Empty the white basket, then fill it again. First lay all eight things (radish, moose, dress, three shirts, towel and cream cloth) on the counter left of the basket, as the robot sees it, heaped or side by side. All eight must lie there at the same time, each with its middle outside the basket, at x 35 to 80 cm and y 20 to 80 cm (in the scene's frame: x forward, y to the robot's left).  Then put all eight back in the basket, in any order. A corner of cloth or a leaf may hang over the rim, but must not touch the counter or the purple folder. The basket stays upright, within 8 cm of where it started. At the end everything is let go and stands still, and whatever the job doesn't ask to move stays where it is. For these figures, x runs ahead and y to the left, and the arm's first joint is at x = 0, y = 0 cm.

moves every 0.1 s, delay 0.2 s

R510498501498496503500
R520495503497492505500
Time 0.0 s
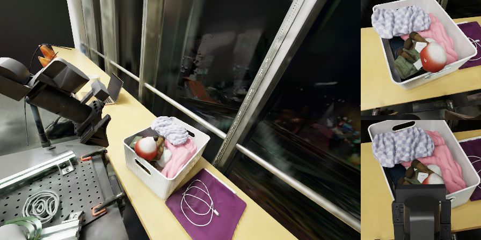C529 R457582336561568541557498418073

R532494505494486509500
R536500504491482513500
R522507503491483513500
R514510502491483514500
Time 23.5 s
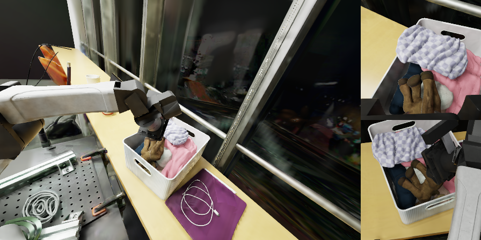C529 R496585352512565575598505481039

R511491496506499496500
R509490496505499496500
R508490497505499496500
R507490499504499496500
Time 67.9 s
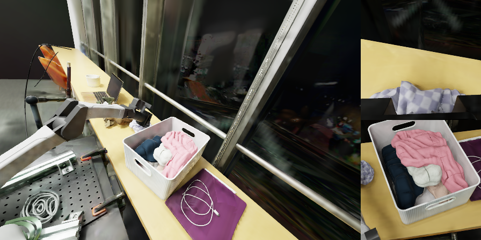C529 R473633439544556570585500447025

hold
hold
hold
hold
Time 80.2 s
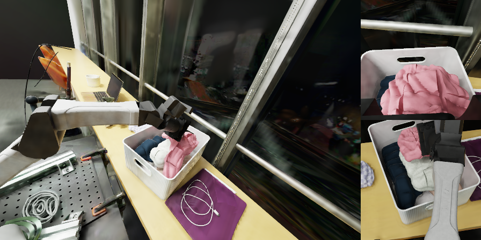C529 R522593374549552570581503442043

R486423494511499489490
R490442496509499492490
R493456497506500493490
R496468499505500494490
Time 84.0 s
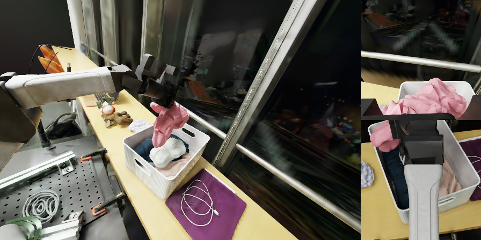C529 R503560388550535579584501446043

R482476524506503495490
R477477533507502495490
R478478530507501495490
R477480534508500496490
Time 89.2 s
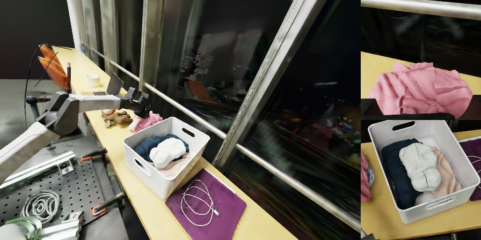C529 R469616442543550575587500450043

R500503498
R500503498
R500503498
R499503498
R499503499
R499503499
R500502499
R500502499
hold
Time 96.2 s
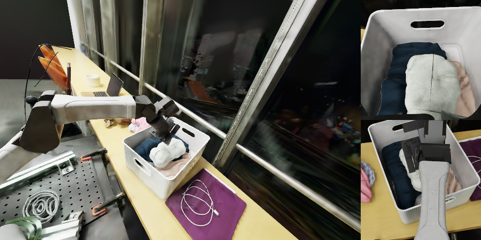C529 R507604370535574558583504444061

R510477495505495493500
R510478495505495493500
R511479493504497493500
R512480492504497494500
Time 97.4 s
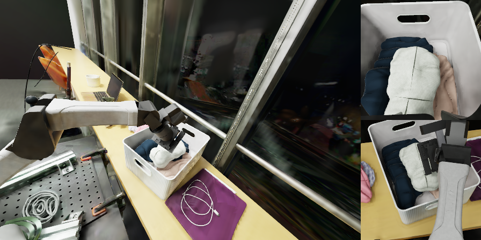C529 R512604361535574558584504445061

R507482502504498494500
R507483502503498494500
R506484502503499495500
R506485502503499495500
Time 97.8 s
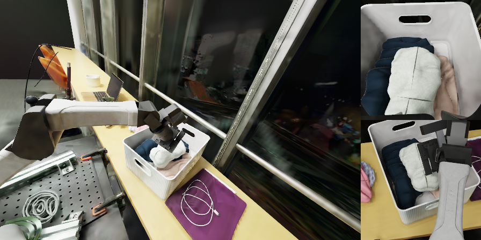C529 R512604361534573559584504446061

R505486503502500496500
R503490502501500497500
R502492501
R499499500
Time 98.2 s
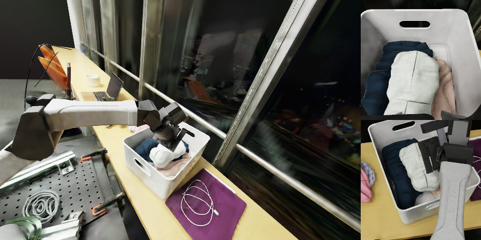C529 R513601361536571561585502447061

R498501499
R498502499
R498502499
R498502499
R498502499
R498502499
R498501499
R498502499
R498502499
R504512505500504501500
R511520511500507500500
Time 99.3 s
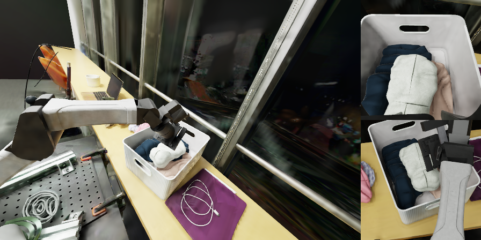C529 R514600361537570562585502447061

R517529516500510500506
R523536521500511499506
R521543522500509501500
R518546520500507502500
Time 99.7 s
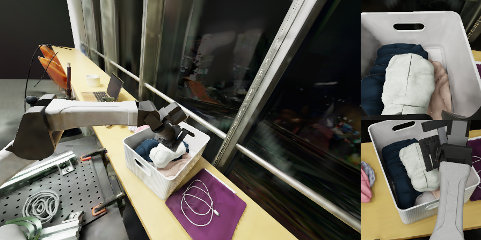C529 R516602362541570559582501443065

R516538516501505501500
R517528514502504498500
R517524514503503497500
R516528515503502497500
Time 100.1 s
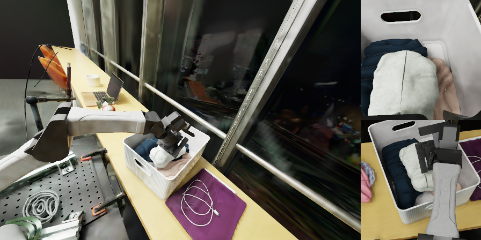C529 R519615366541572555579502438067

R511529514
R507530511
R504526509500501502460
R503521507500501502460
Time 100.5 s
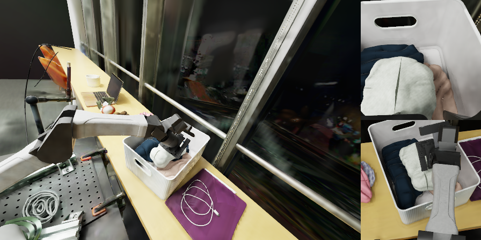C529 R523617368545569556578500437067

R503519505500501502460
R503518505500501502461
R503518505500501502462
R503517504500501501462
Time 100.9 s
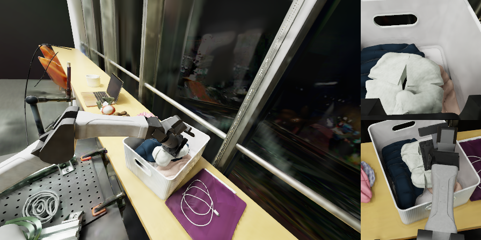C529 R523619369545569556578500437038

R501516503
R498505500
R495494498500500501490
R492477496501500500490
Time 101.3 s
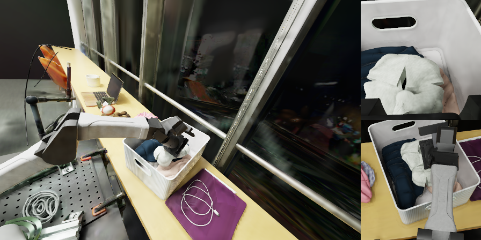C529 R524620371546568557577501437038

R490460495503500499490
R489451494504500498490
R488441493505500497490
R488443494505500497490
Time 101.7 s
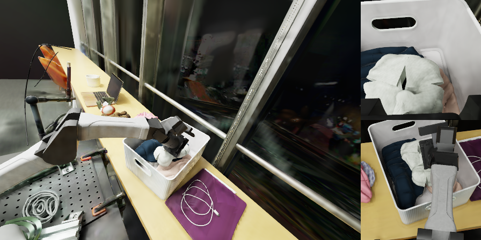C529 R524619371546568557577501437038

R490448496505500497490
R492455498504499497490
R492461497504499497490
R493462498504499497490
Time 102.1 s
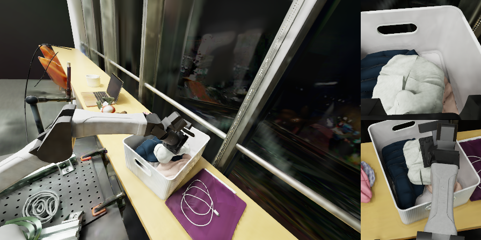C529 R523614370547567558577501436038

R494461498504499497490
R495462499504499496490
R496466500504499496490
R499474501503499496490
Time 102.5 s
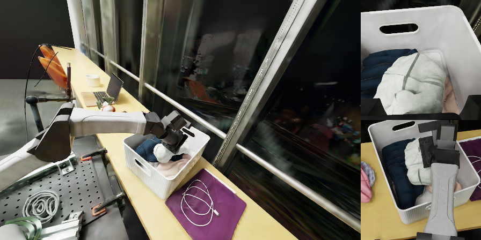C529 R521612370546568558577502437038

R500487501
R501502500
R501509500
R502509500
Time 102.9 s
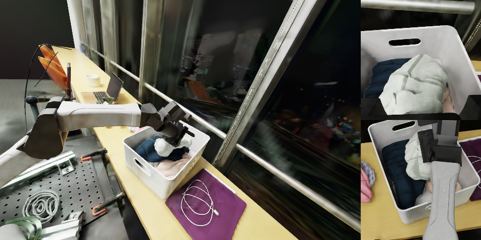C529 R520603370548563561578501437038

R502509500
R502508500
R502508500
R502508500
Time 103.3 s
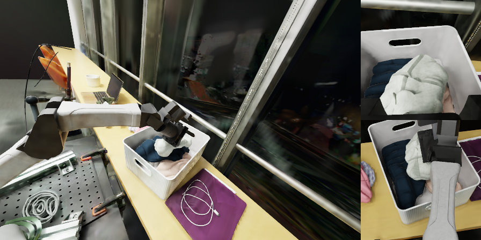C529 R520602370548563561578501437038

R501507500
R501505499
R501502499
hold
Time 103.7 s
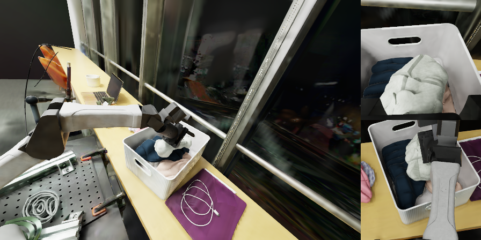C529 R520604370548564561578501437038

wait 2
R497485498501500499490
R493471497502500498490
R486450496504500496490
R480430496506500494490
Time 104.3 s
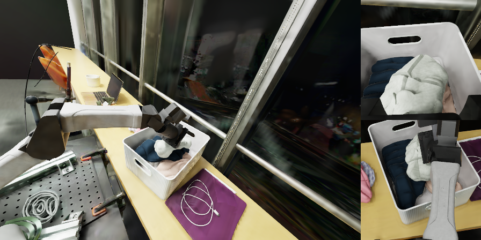C529 R520604370547564560578502437038

R468416503507500493490
R472425505507500493490
R465429510506499494490
R459452518503498498490
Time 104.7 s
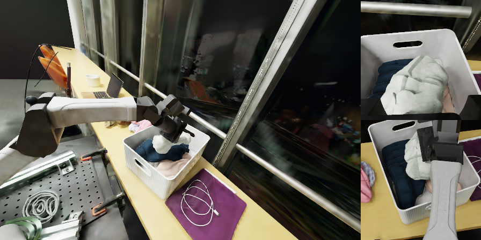C529 R517593369549562561578501437038

R454469523500498501490
R451475525498498502490
R464479514
R466481512498500501490
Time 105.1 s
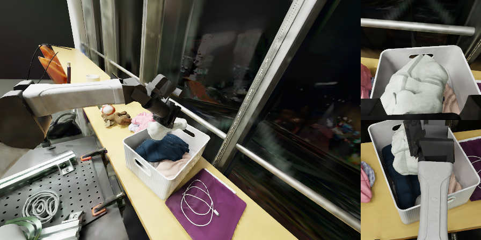C529 R507581375548559565580501440038

R465480513499501500490
R462479515498501500490
R470477510
R465479514500500499490
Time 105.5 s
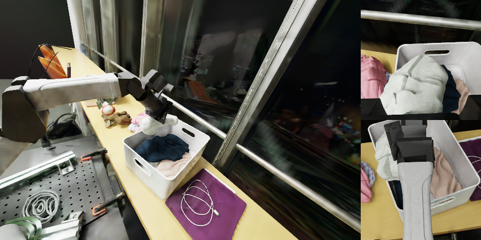C529 R497582382543564564582502443038

R464480515500500499490
R460479518499500499490
R470481509
R467484512500501500490
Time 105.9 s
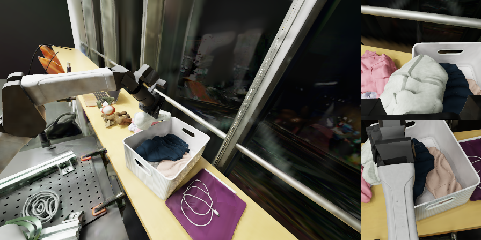C529 R487581389541566564584502445038

R466484514500501499490
R463484517500501499490
R472484510
R470489511499500500490
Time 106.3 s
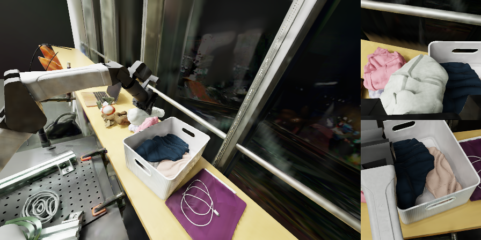C529 R478582396538568563585502447038

R470495512498500500490
R468500514497500501490
R472513514495502502490
R472525514493502503490
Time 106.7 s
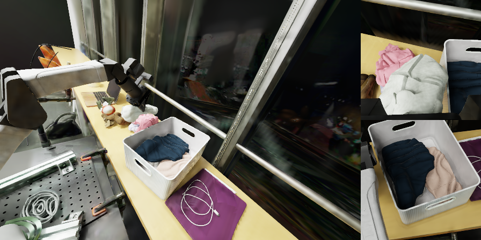C529 R468582402535570562587501450038

R479530512493502504490
R486540506490503505490
R490547503489503506490
R492545500489503505490
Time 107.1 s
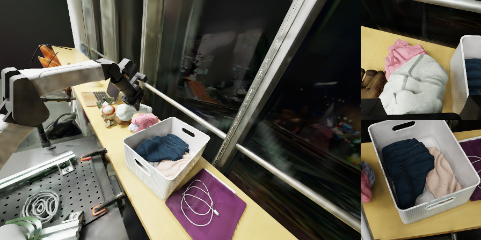C529 R459587408532573560588501452038

R492546499489503505490
R492546498489503505490
R491543499490502505490
R490546500491501504490
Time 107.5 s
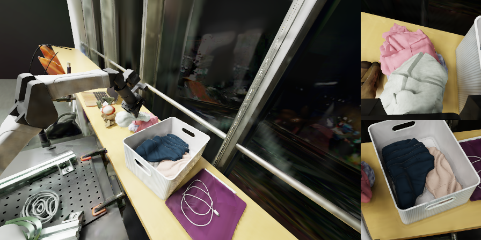C529 R458599408529580553587501450038

R490545499492501504490
R491541500494501502490
R494532504497502501490
R496526506498502500490
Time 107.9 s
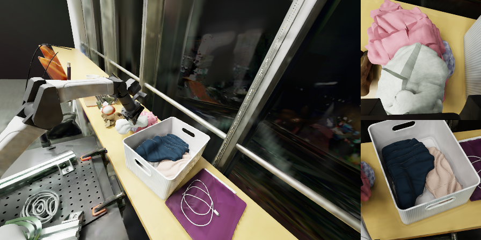C529 R456611408524586545587502450038

R497522507
R498520506
R498520505
R498518505499501499490
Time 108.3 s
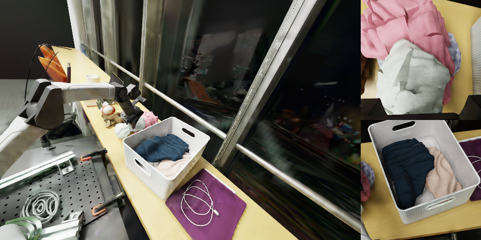C529 R455618408523588542586502450038

R498516505
R498517505
R497517505
R497516504
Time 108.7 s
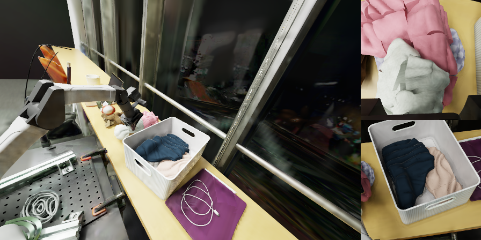C529 R454621408523588542586502450038

R498513504
R498511503
R498510503
R498510503
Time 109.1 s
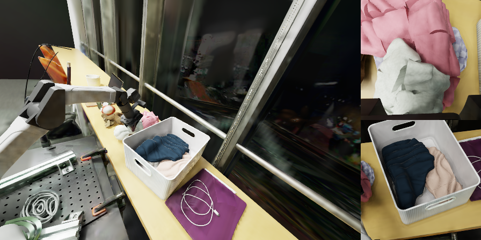C529 R454623408523588542586502450038

R498509503
R498508502
R498507501
R499505501
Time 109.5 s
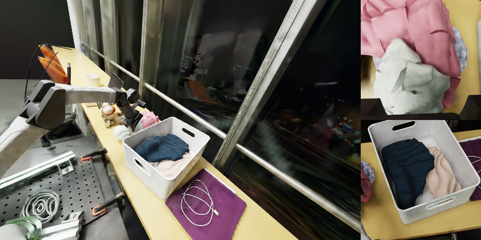C529 R454624409524588542586500449038

R499503500
R499502500
R499502500
hold
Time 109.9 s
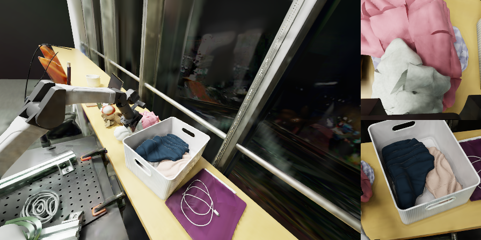C529 R454625409525588541586500449038

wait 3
R500508500
R500515499
R500514499499500501526
R499511499499500501526
R499507499499500501525
R499503498499500501506
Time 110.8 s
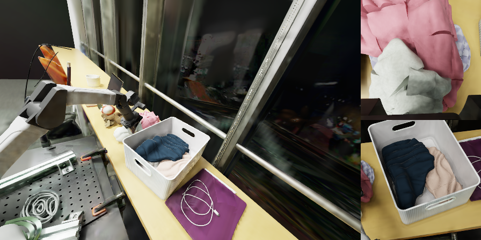C529 R454628410525587542586500448047

R499495498
R500490500
R500489500
R500490500
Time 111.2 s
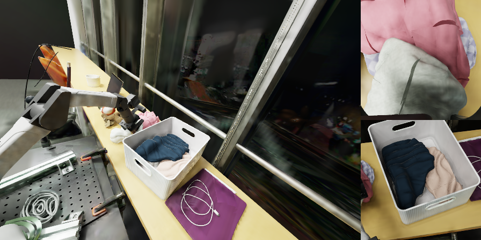C529 R454632409524589540586500448063

R500475500
R500460500
R501439501504500498500
R501428500506500496500
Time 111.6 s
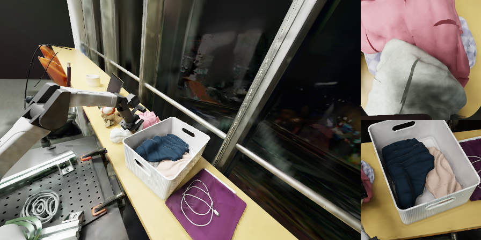C529 R454630409524589539586500448063

R504429491507500496500
R508426484508500495500
R523430475509500494500
R540436468510501493500
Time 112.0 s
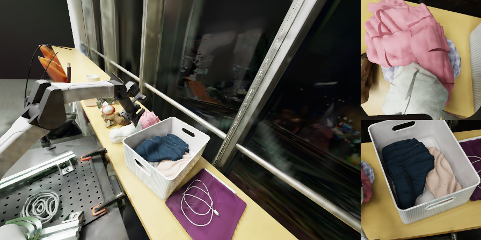C529 R455613411526585546586501449063

R549450463508501493500
R549464463506501494500
R541473469505499495500
R522482483503497496500
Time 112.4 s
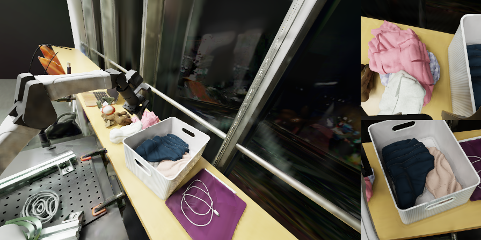C529 R465596403532579553584502446063

R522485485503496496500
R527486482504497496500
R534486478504497496500
R532486480504499495500
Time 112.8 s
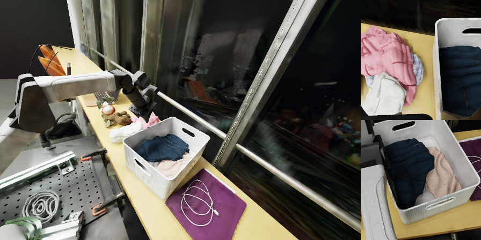C529 R474594396533577554584502446063

R533493479503500495495
R531501482502498496495
R533508481501498497500
R525508486500498498500
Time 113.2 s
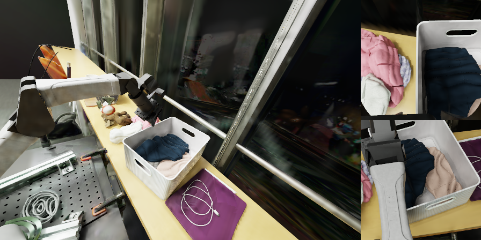C529 R484593389535576556583503445057

R529516483
R529524484
R529526485
R528527485
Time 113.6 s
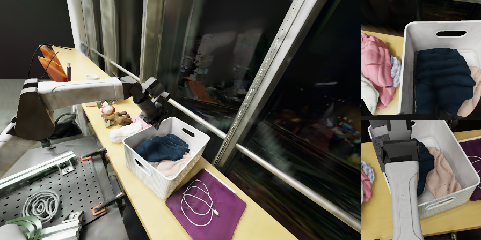C529 R491594384535574557583502445057

R520522490
R517520492
R514518494498498500500
R515518493
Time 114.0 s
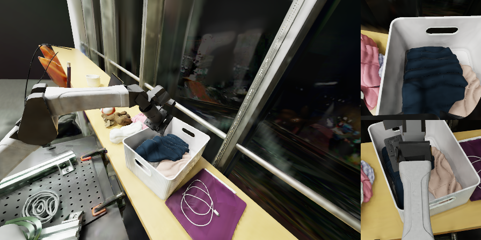C529 R498599380536574557583502445057

R515518492
R515513491
R515508492
R514507493
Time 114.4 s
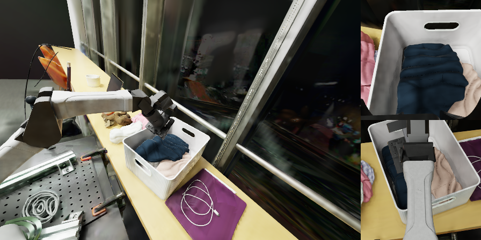C529 R500603379534575556584503446057

R514507493
R513508494
R512507496
R510506497
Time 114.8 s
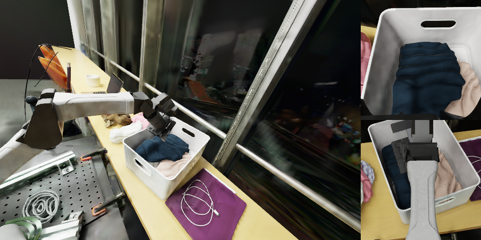C529 R502604377534575556584503446057

R509505498
R509503498
R509503498
R508503498
